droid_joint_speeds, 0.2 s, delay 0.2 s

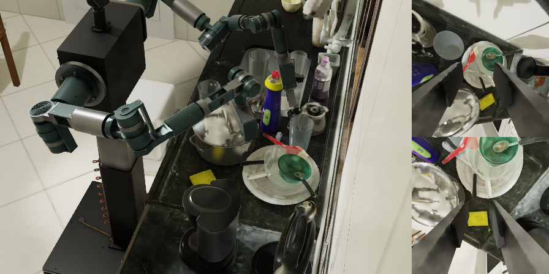R joints 15 75 1 -64 103 88 18, 581 -144 240, 11 18 -98, 55 -83 -9, 27. L joints -163 -112 126 -55 -28 100 -68, 690 32 269, 31 -23 -92, 26 -91 32, 40. Torso joints 157. Base. Head 0 52. Camera 822 -1441 1510, -20 69 -70, 96 28 0

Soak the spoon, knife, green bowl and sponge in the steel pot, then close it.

[-0.06, 0.07, -0.02, 0.08, -0.02, -0.01, 0.00, 0.67, 0.10, 0.00, 0.04, -0.03, 0.03, -0.05, -0.01, 0.50, 0.000, 0.000, 0.000, 0.00, 0.00, 0.00]
